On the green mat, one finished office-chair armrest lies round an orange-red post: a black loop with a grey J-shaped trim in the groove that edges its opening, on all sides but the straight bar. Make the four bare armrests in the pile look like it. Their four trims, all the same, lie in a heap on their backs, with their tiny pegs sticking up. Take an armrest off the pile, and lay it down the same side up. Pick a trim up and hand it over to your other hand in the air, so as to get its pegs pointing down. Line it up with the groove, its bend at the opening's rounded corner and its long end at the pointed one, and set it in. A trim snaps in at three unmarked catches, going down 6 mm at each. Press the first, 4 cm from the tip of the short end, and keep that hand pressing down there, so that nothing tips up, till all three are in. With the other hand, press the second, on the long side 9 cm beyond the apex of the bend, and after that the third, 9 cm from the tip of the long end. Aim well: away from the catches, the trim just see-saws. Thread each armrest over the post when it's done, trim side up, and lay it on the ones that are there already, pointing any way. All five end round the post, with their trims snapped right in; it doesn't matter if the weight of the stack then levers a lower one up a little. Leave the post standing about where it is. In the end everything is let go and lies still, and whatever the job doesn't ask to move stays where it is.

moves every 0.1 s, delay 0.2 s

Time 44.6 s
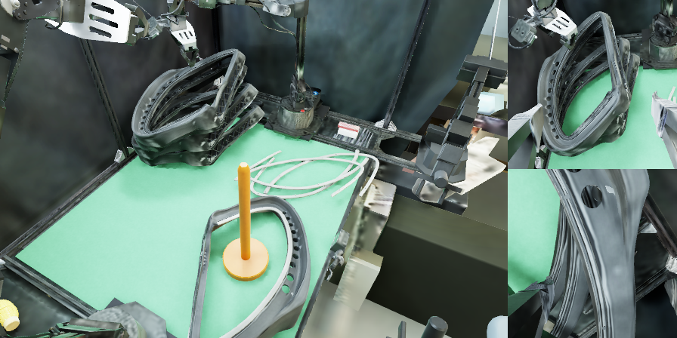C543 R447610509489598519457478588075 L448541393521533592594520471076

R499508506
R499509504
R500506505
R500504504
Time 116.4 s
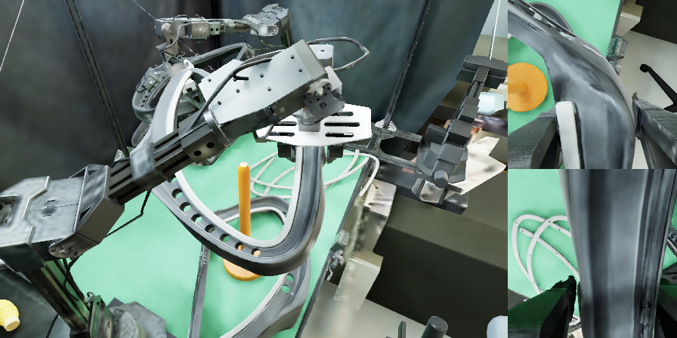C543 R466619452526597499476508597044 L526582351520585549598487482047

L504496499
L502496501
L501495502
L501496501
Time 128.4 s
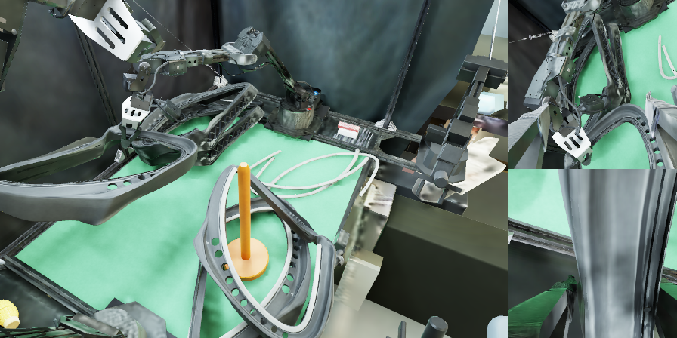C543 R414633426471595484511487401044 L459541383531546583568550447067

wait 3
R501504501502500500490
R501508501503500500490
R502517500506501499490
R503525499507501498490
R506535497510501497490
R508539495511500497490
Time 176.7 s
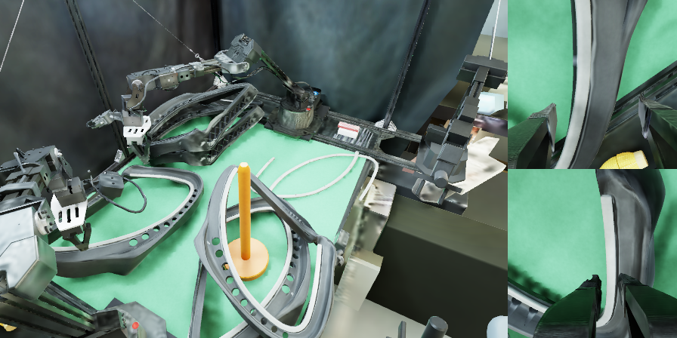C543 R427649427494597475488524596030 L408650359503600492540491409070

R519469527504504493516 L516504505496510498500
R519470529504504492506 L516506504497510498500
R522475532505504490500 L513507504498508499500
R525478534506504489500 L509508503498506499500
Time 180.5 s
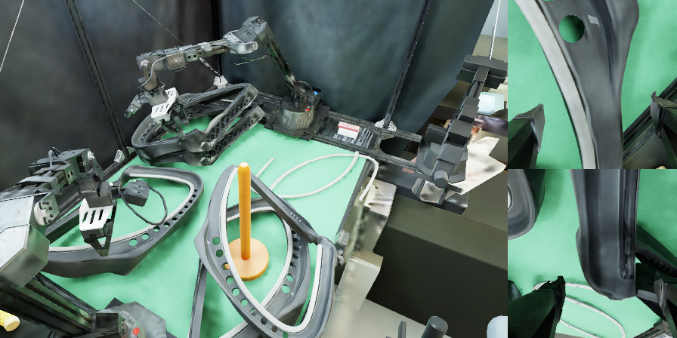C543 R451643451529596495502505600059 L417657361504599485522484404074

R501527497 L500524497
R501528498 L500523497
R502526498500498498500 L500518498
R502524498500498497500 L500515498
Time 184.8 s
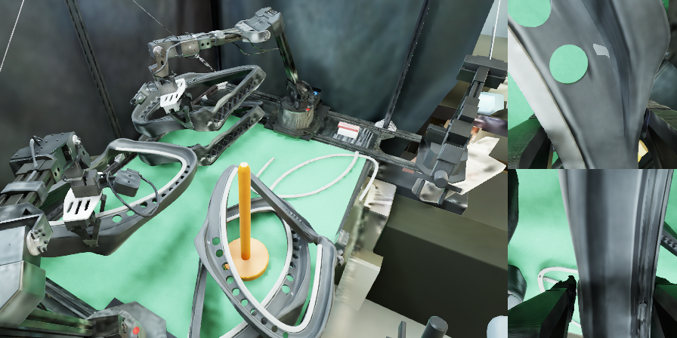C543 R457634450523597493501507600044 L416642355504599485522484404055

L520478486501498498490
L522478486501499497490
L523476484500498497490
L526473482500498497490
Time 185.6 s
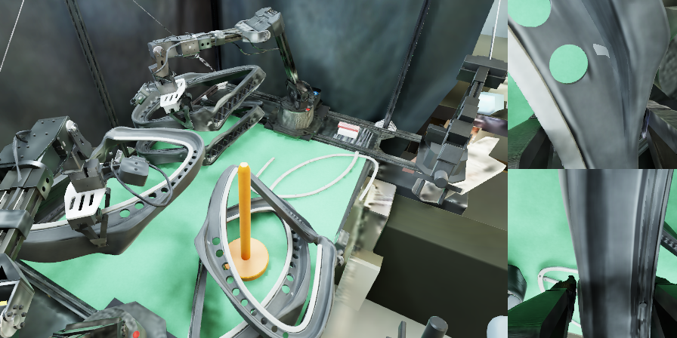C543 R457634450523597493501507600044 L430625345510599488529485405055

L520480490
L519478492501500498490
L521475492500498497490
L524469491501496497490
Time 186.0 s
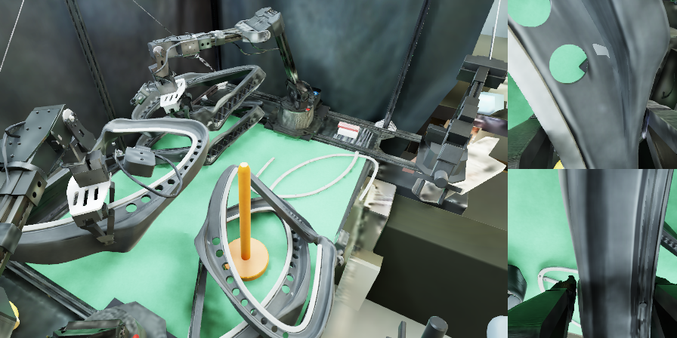C543 R457634450523597493501507600044 L438615341513599490534486407055

L519478494
L519478497500499497490
L522473498500497497490
L524468499501496497490
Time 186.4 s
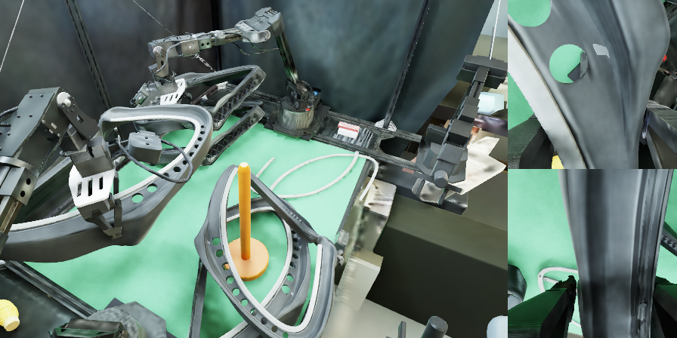C543 R457634450523597493501507600044 L444607338516598493537487408055

L519478500
L521479500500498498490
L525476500500497498490
L529473500500497498490
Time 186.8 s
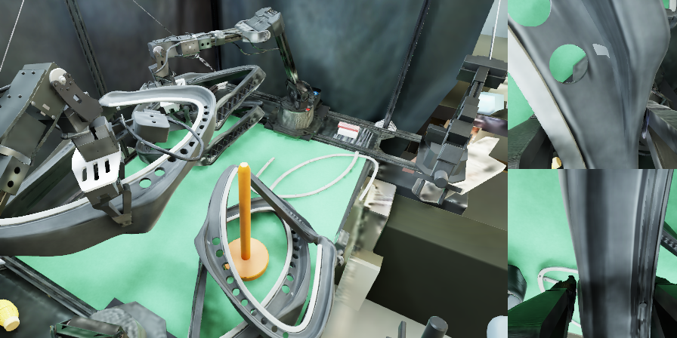C543 R457634450523597493501507600044 L450597337520598497543488410055

L522481501
L524485499499499499490
L530485497499497499490
L536483495499497499490
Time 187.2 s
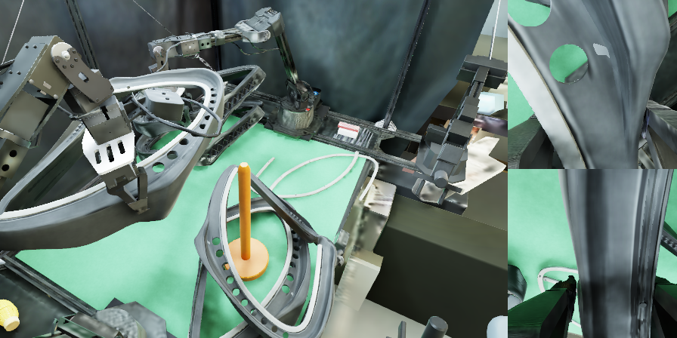C543 R457634450523597493501507600044 L459589337522597499547488413055

L539489492
L540495491499499500490
L541498489499498501490
L528500494
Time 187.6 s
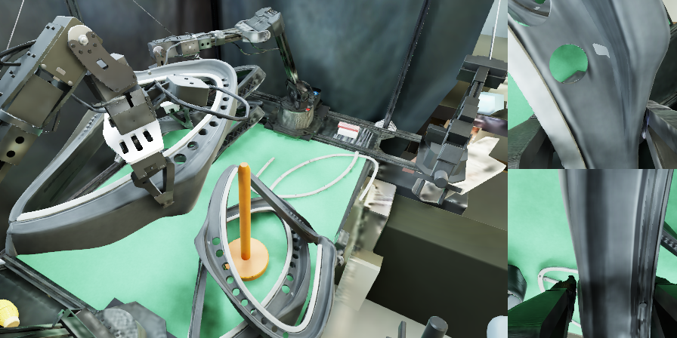C543 R457634450523597493501507600044 L473584333524597499551486415055

L527503492499500502490
L531505490499498503490
L538507485498498503490
L530506489
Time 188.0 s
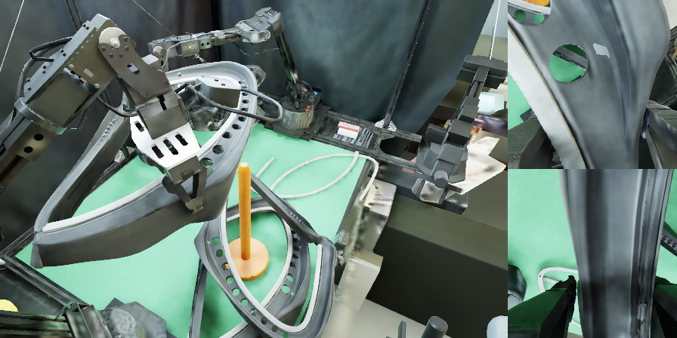C543 R457634450523597493501507600044 L481583330524597498554485417055

L529505489499499503490
L532504488499497503490
L537504483499497504490
L527503488
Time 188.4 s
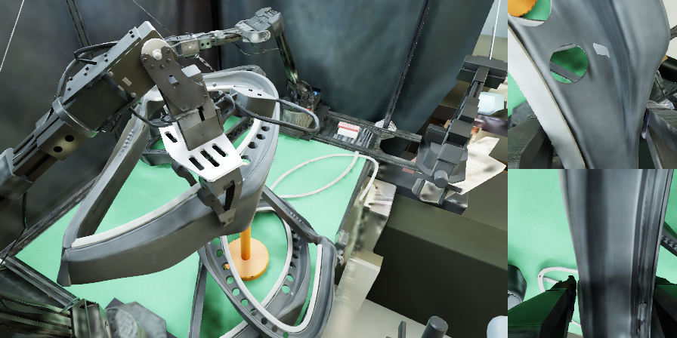C543 R457634450523597493501507600044 L494584324522598496557484420055

R502500499500498500490 L526506489499499503490
R503498498500497500490 L530508489499497503490
R507495496500492500490 L528514491499497503490
R512491494501488501490 L522520495500500504490
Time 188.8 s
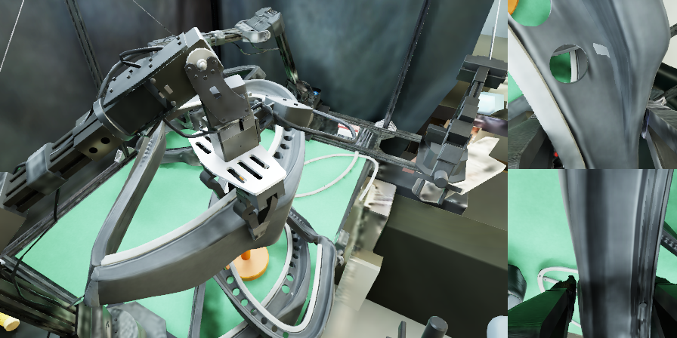C543 R457634450523597493500507600044 L502585320520598495560483422055

R516487490501483502490 L515525505501500504490
R520483487500479502490 L511532512502499504490
R521479487500478502490 L512538516503499505490
R521477488499479503490 L512541520503500506490
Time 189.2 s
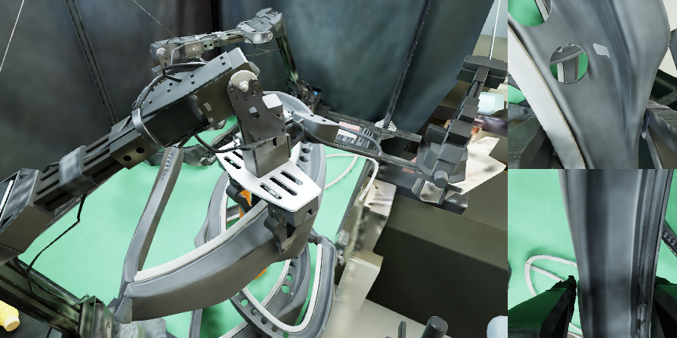C543 R463631446525597500477506597044 L509592319518598495561484422055

R515480493499486503490 L508534517502500506490
R513480494499487503490 L505535514502500505490
R513480495499485503490 L505539513502500504490
R512480495499485504490 L505539512502500504490
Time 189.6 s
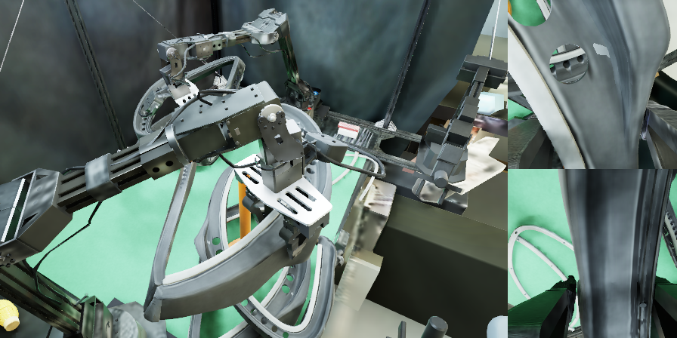C543 R469628443524597504460506592044 L513601324515599496561487422055

R514480494499485504490 L502542510502500504490
R514480493498485504490 L500545508502500504490
R513479495498485503490 L498544506501500503490
R513480495498485503490 L497545505501501503490
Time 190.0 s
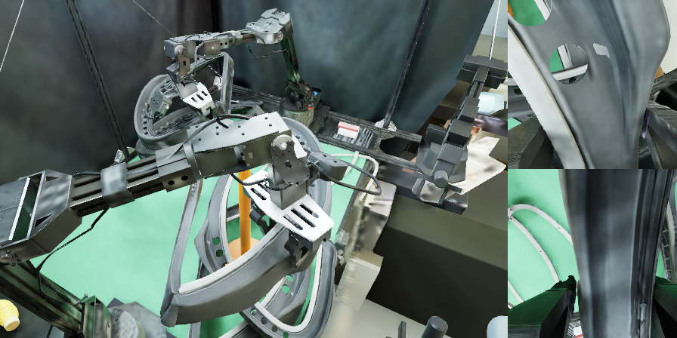C543 R473624440522597509443505582044 L515614326514599497562489422055

R513479496499483504490 L497546504
R512481496499485504490 L496542503
R514479496498483504490 L497540502
R514478497498480504490 L496540502
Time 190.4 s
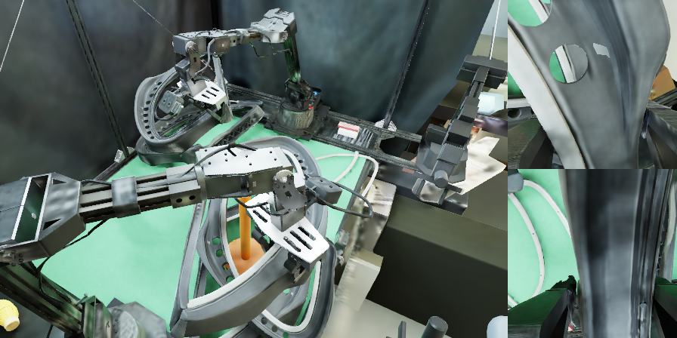C543 R478620438519597512428505569044 L515627327513599497562489422055

R516477497498478504490 L496535502
R518478496498477504490 L495531502
R520479495498478504490 L495524501
R522481495498478504490 L495520501
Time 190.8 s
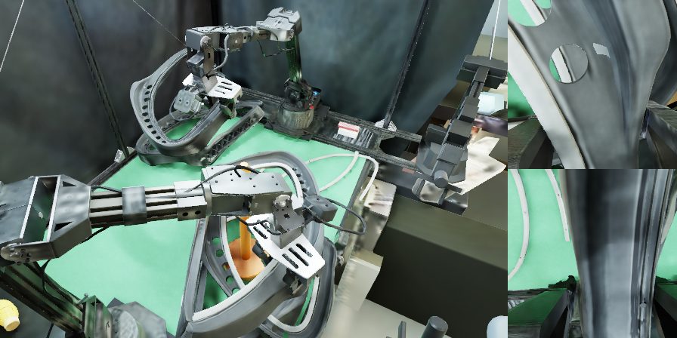C543 R483616436514598516412505548044 L516638327513599497562489422055

R524483493498477504490 L495515501
R527485493498477503490 L495513501
R525489493500477503490 L495510501
R522491493500477503490 L495508501
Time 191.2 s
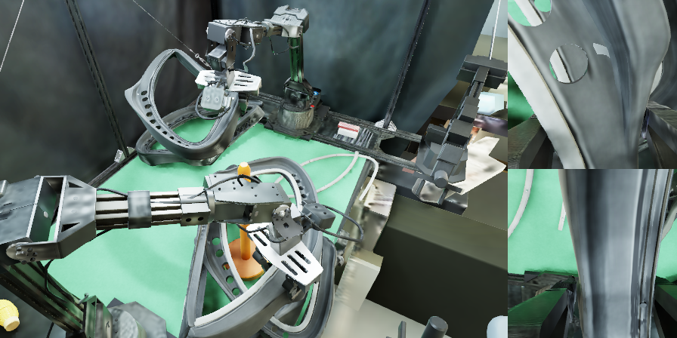C543 R491611432507598517402503521044 L516642327513599497562489422055

R510493495500478503490 L494507501501501502521
R501494496500478503490 L494508501501501502521
R491497497500478503490 L495506500501501502518
R484497496499478503490 L494506500
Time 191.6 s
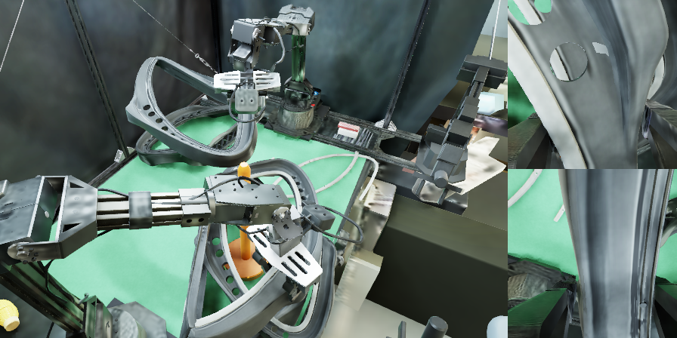C543 R497610429501598520400503491044 L516642327513599497562490422071

R480498495499478503490 L495498500
R479499494499478503490 L496492500
R475500494499479503490 L497478500
R471500495499479504490 L500466502
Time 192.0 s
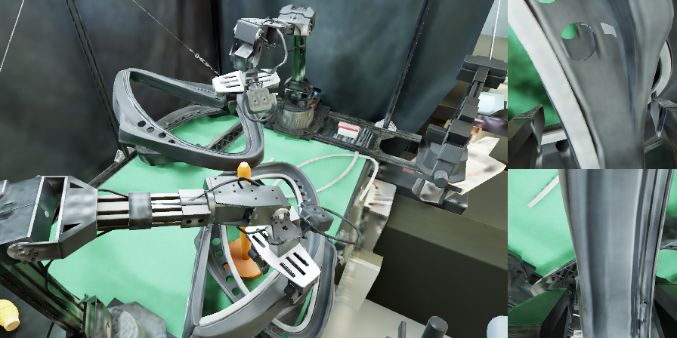C543 R492610427493598519409502459044 L514642327510599497562491422074

R466497499499481504490 L499459503
R462495502499483504490 L499456503502499498500
R465494504499488504490 L499461503
R464493505498489504490 L495462502503499497500
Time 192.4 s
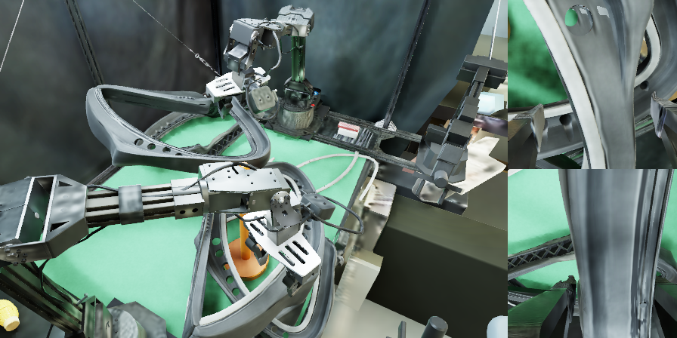C543 R484610427488598517421501439044 L513631328510599498561492422074

R462491505498487504490 L492460501504498496500
R460491506498486504490 L490457500505497495500
R459493506498487504490 L487458500507497494500
R459496506498487505490 L484460501508497493500
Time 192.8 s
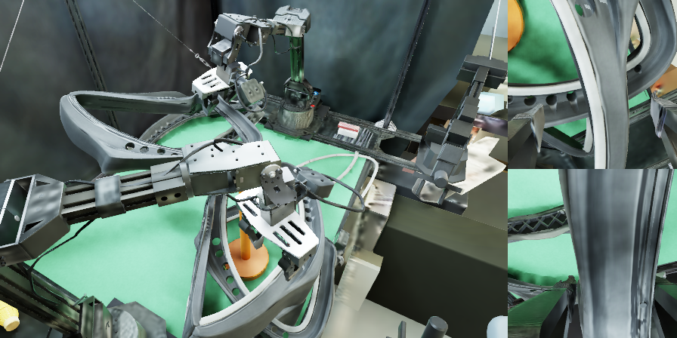C543 R473608428483598514433499426044 L510618328514599502563493423074

R459497506498487505490 L483460502508497492500
R470497503497492504490 L489472502506498494500
R471500502497492503490 L489473505505498495500
R467502502497489504490 L486470508506497494500
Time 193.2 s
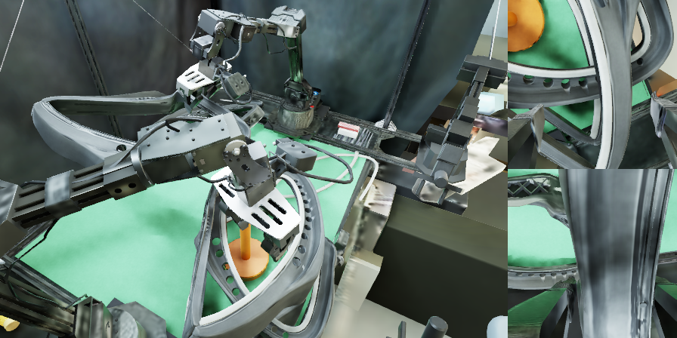C543 R462608430479597510446497416044 L504605329522597511565494424074

R462504503497487504490 L482465512507496493500
R470503503497491503490 L488474510506497494500
R469506504498492503490 L488475513506498495500
R467508502498490503490 L486473517507498495500
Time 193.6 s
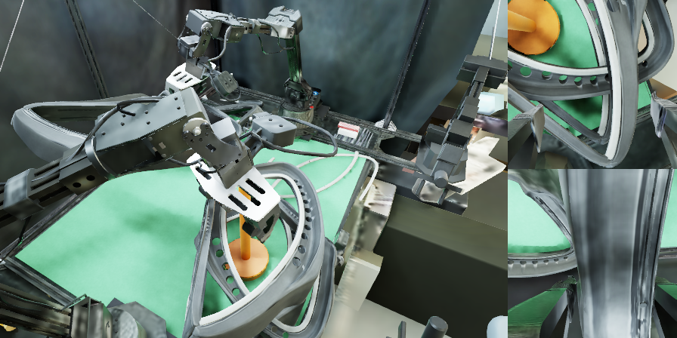C543 R452609431475597506458494409044 L498595332528594519567495426074

R463510500497488504490 L483467520507497493500
R471506501497492503490 L488475515505497495500
R469507500497492503490 L489476517506497495500
R465509498497490504490 L488474519507497495500
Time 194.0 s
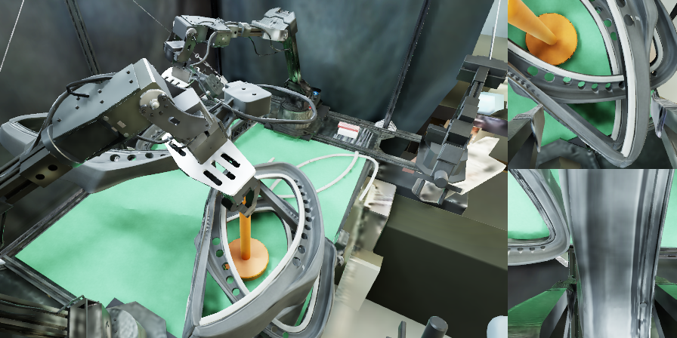C543 R442613431473596502472494404044 L492585337534590527568496427074

R461513497496488504490 L485468524508496493500
R469507498496492504490 L490476518506497495500
R468506499496493504490 L491477518506497495500
R466508497496492504490 L490473520507497494500
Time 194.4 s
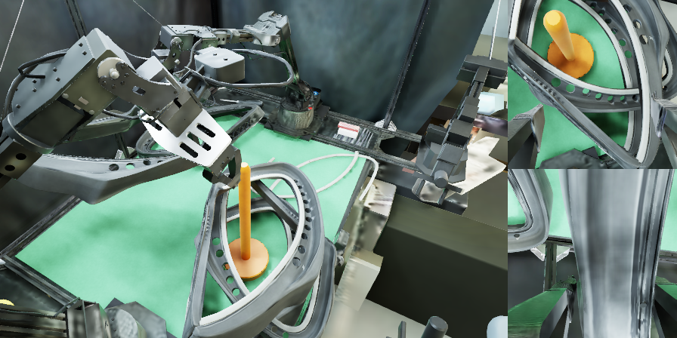C543 R433619430471596498484493402044 L487577343539585535571497429074

R464511495496490504490 L487470524508496493500
R471506497495493504490 L491477519506497495500
R476502499495495503490 L494480516505498496500
R479498498495497503490 L496482514505498496500
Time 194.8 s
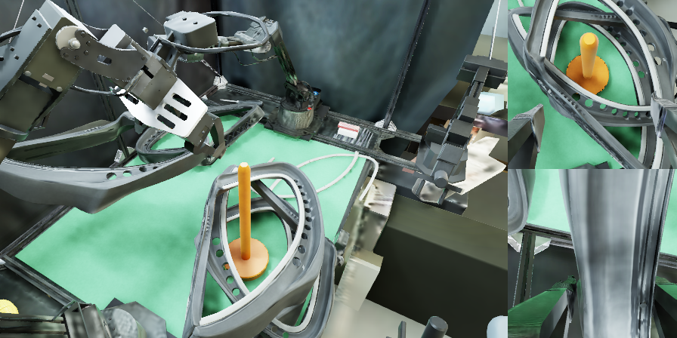C543 R424625429470595494496492400044 L482568349542579543573498432074

R482498499496497503490 L497484514505498496500
R485497498496497503490 L498486513504498497500
R486496499496498503490 L499489511503499498500
R488493499496499503490 L500491509502499498500
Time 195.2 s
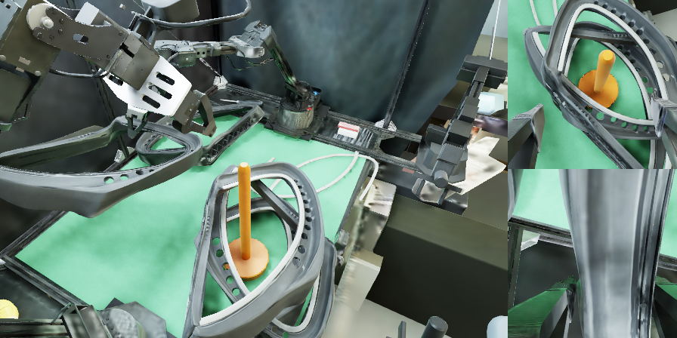C543 R419628429470595491501491400044 L479562353545574550574500433074

R490492499496499503490 L501493508
R491492499496500503490 L502494508501500498500
R491492500497500503490 L501495509502499499500
R492492500497500503490 L501495509502499499500
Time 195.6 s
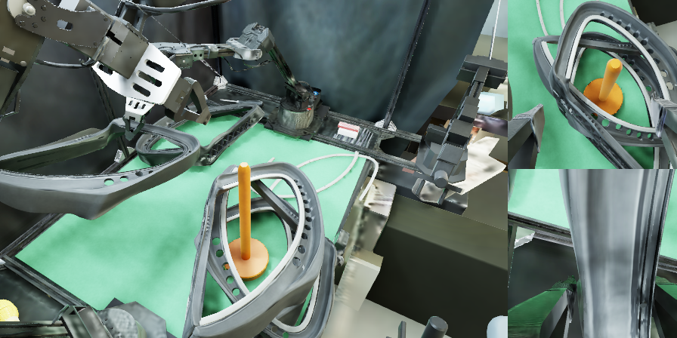C543 R417628428470595490503490400044 L478559354546572552575500434074

R493491501497500503490 L502495507
R493490501496500503490 L503497506
R493490501497501502490 L504499506
R494491502497501502490 L505501505
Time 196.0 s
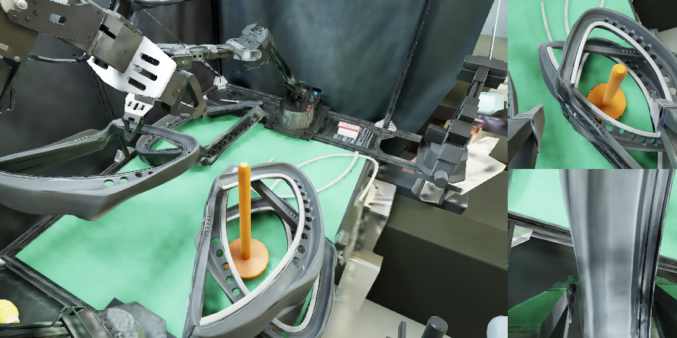C543 R417629428470595490504490401044 L477557355546571553575500434074

R495492501497501502490 L505501505
R495492501497501502490 L505501505
R497493501 L505501504
R499494500 L504502503
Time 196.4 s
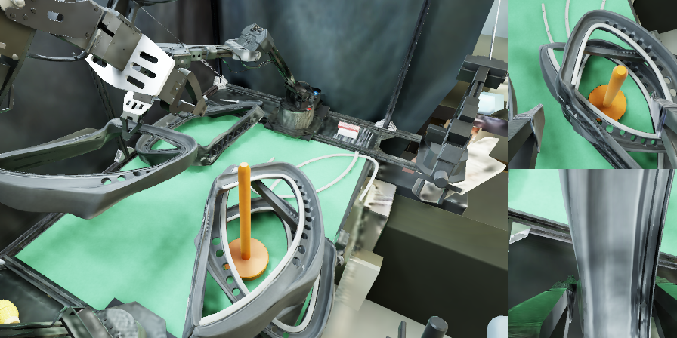C543 R415628428469594488503489401044 L477557356546571553575500434074

R500494499 L502501502
R501494499
R501495500
R501495499
